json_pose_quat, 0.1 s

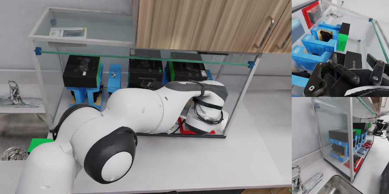R 543 -320 279, 58 81 -10, -10 19 98, 82. Camera -122 -204 923, 69 -14 -71, -10 -99 10
{"arm": {"position": [0.543, -0.320, 0.279], "rotation": [0.266, 0.156, 0.723, 0.618], "gripper": 0.082}}

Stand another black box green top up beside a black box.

{"arm": {"position": [0.553, -0.334, 0.288], "rotation": [0.263, 0.197, 0.698, 0.636]}}
